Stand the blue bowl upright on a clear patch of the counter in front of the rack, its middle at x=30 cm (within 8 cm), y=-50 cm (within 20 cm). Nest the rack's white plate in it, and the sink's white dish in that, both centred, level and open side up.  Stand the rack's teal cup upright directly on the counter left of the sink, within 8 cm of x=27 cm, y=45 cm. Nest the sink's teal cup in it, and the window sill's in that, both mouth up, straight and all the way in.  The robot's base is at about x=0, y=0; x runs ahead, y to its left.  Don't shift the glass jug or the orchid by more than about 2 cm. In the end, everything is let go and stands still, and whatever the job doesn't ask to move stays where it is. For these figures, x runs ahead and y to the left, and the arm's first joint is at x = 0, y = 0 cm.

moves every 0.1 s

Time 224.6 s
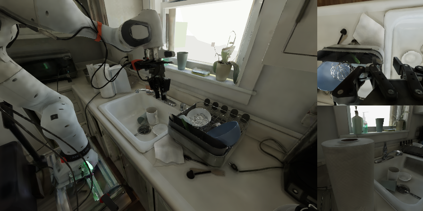C533 R507572385514596478436526572038e390494349

R588491470490498493500
R589491470490498493500
R589492469490498493500
R589492469490498493500
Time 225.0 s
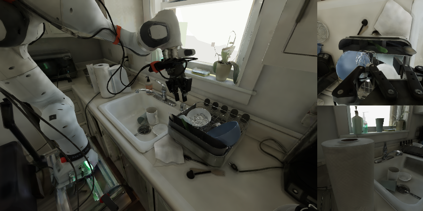C533 R530570377522593470438537569038e403493356

R589494468490499492500
R590494468490499492500
R590496468490498492500
R590498468489498492500
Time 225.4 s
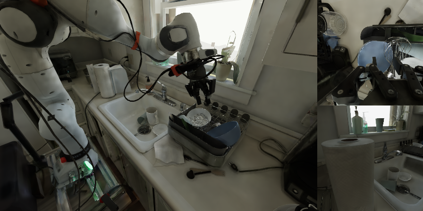C533 R554570368530588463442548566038e418496363

R589500468489498491500
R589502468488498491500
R576508472488498491500
R563513476489498492500
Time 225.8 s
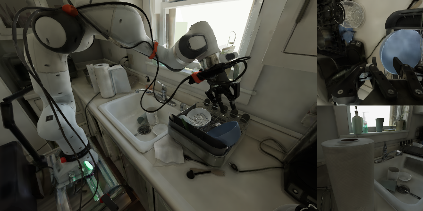C533 R573571360538582457446558561038e432501368

R540513486492498494500
R522510493495500496500
R511502497497500497500
R507497498498501497500
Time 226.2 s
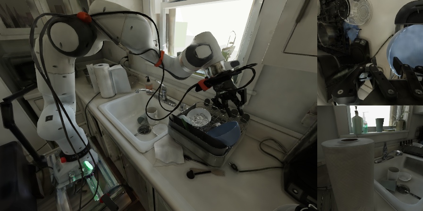C533 R581576357541578452446563556038e438505371

R505494498
R505495498
R504496499
R504496499
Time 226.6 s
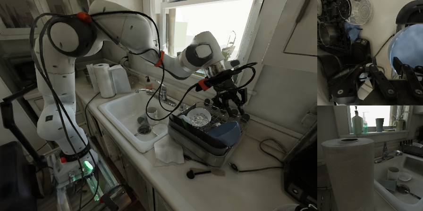C533 R582575357542577452447564556038e438505371

R504497499
R503499499
R502500500
hold
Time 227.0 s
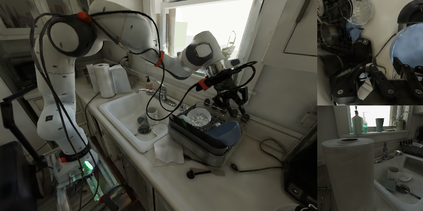C533 R582575357543576451448565556038e438505371

hold
hold
hold
hold
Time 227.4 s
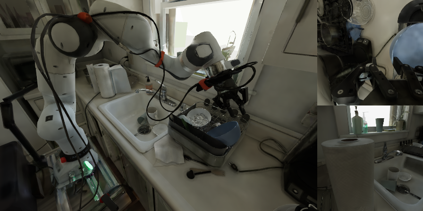C533 R583575357543576451448565556038e439505371

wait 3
R499520502501499501500
R499540504502498501500
R501547501503498501500
R502547497
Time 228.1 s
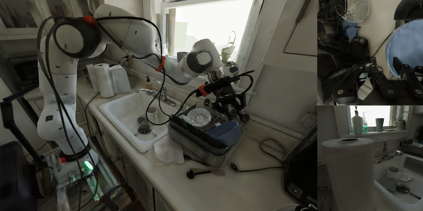C533 R584582358543577452448564556038e441507372

R506540488
R511534481
R508523483
R505513489
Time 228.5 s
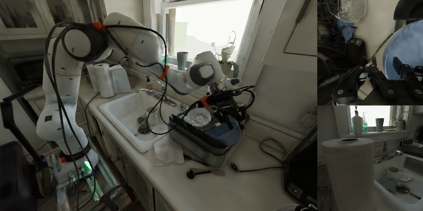C533 R587593354543577453447564556038e445510372

R502505496
hold
hold
hold
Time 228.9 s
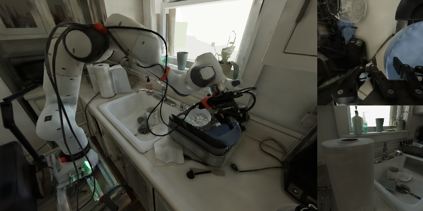C533 R587594353543577453447564556038e446510372

hold
hold
R499501501502500500462
R499500501501500500462
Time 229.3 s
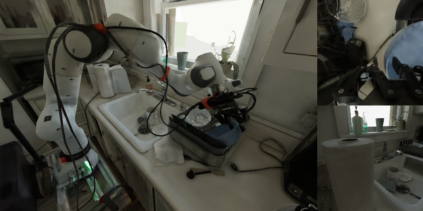C533 R587594353543577453448564556029e446510372

R499500501501500500466
R498500501500500501476
R499499501500500501486
R499499500
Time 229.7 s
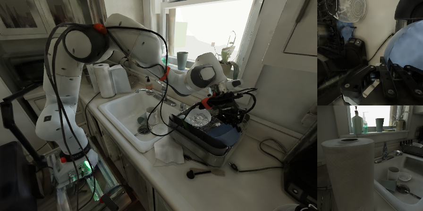C533 R587594353543577454448563557004e446510372

hold
hold
hold
hold
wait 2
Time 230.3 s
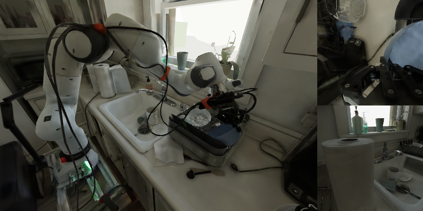C533 R587594353543578454447563557004e446510372

R502473498
R506447497
R508437495
R508437494
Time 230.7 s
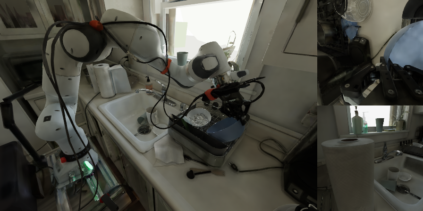C533 R589584354543578454447563557004e445510371

R507441492
R507443491499500499497
R499452484498500495497
R490461477498500492497
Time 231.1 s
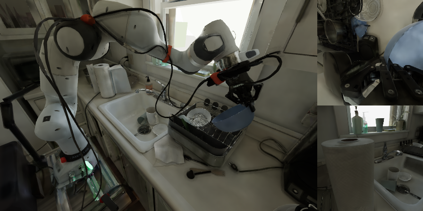C533 R590565351545577454448564557004e442507369

R471474463498500489497
R456482450497500485497
R442495440501502486497
R432506438507503489497
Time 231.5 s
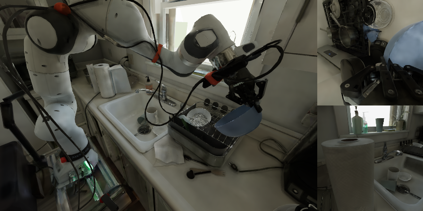C533 R582558336552570451457571556004e431501363

R431516438514505496497
R435521439518506502497
R444529440522507507497
R455534440523507511497
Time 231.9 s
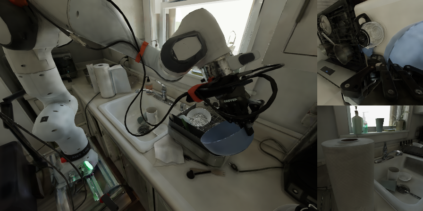C533 R566562318546578458460561569004e419496356

R465542440523508513497
R472548440523509515497
R482556443522511516497
R491560443520512516497
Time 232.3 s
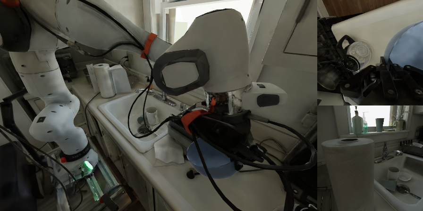C533 R554575302531593479459533585004e422497353

R500567448519513517497
R506573452518513517497
R511577459518514518497
R514580464518514518497
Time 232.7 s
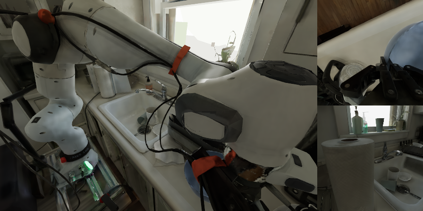C533 R551598290510599502469501595004e443508349

R515569473515513516497
R515558478512511514497
R512534484506508509497
R510514488502506506497
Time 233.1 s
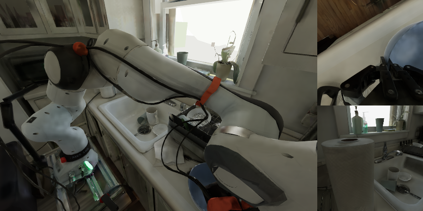C533 R553616286498599517476484596004e458522342

R507501490499505503497
R504495492498505502497
R502495491498505502497
R500498491498505502497
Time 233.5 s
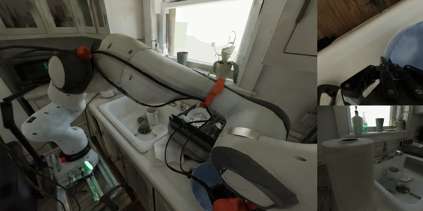C533 R555615286498598517476483596004e459524341

R499500490498506502497
R498502490498505502497
R498502493498503502497
R498502495
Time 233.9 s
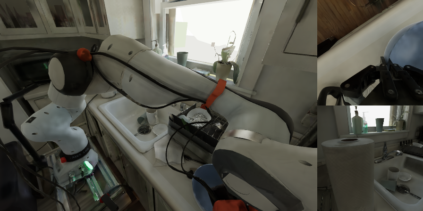C533 R555615285498599517481483597004e460525340

R499500497
R499499498
R498499498
R498499499
